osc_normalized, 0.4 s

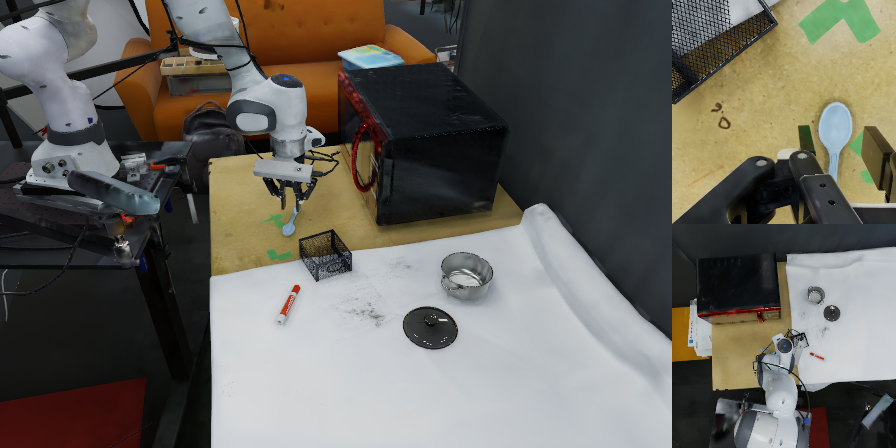R 527 -48 119, -3 3 -100, -99 16 3, 35. Camera 670 -1122 899, -2 79 -62, 100 2 0

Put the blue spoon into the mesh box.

[-0.011, 0.376, 0.001, 0.007, -0.004, 0.031, 0.20]
